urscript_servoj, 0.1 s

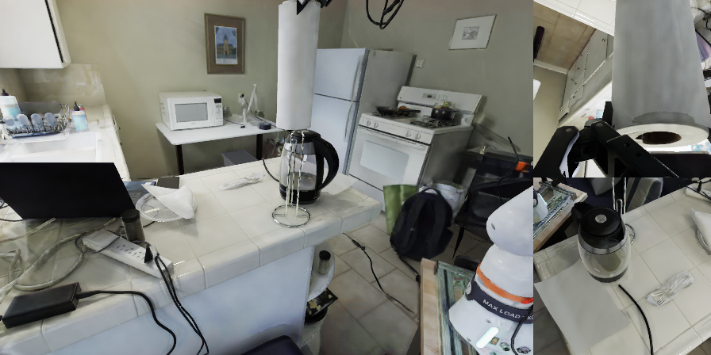R joints -35 -22 27 -92 16 114 -9, 564 27 559, 67 2 -74, -4 100 -1, 77. Camera 275 674 468, 45 -79 -42, -86 -50 3
servoj([-0.6106, -0.3913, 0.4698, -1.6087, 0.2799, 1.9937, -0.1646])
rq_move(31)

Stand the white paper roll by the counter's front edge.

servoj([-0.6042, -0.2954, 0.5472, -1.5101, 0.2323, 1.9943, -0.1273])
rq_move(148)
